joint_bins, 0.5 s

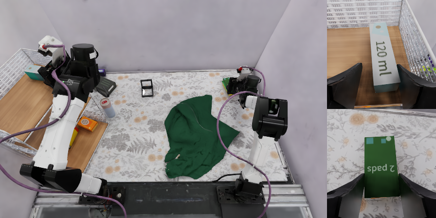R joints -12 128 78 25 -19 -7, 584 -378 59, 91 14 -40, 14 -99 -1, 52. L joints -11 85 103 -45 -80 -26, 326 407 445, 33 94 -7, 94 -34 -1, 60. Camera -121 7 903, 55 2 -84, 0 -100 -3

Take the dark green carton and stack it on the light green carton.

128 129 128 129 128 128 33 128 128 128 128 128 128 164
